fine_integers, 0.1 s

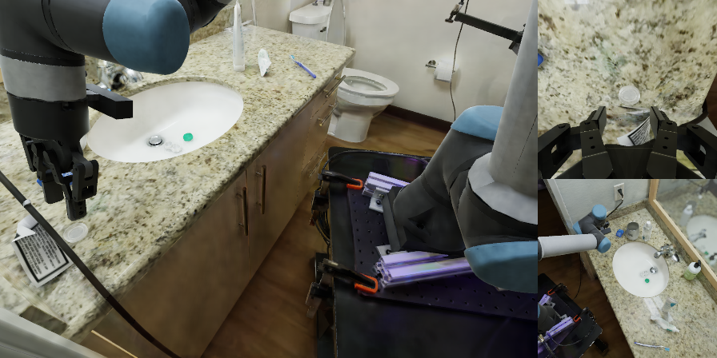R 615 148 66, 14 35 -93, -92 39 1, 49. Camera 297 349 372, 7 -69 -72, -99 -13 4
61467,14831,6606,-15410,23431,3132,4878

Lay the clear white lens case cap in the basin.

61620,15155,5555,-15401,23438,3119,4895
